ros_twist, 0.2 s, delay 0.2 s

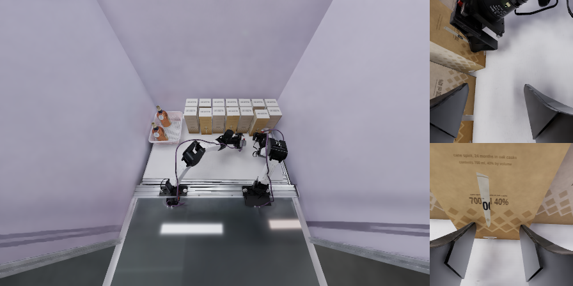R 487 -394 60, 100 1 -10, 1 -100 0, 59. L 381 -237 108, 16 -95 -26, -83 1 -56, 75. Camera -165 11 956, 53 -1 -85, 0 -100 1

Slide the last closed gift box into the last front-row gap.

right_twist: {linear: {x: -0.027, y: 0.000, z: -0.008}, angular: {x: 0.00, y: 0.04, z: 0.01}}
right_gripper: {position: 0.060}
left_twist: {linear: {x: 0.001, y: 0.000, z: 0.004}, angular: {x: 0.00, y: 0.00, z: 0.00}}
left_gripper: {position: 0.075}
